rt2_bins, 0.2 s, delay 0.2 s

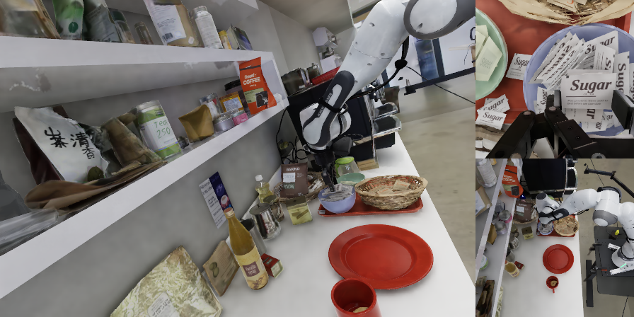R 628 -255 105, -1 0 -100, 0 100 0, 56. Camera 391 630 548, 57 -80 -21, -80 -48 -36

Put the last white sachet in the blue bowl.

0 128 128 128 128 128 128 51
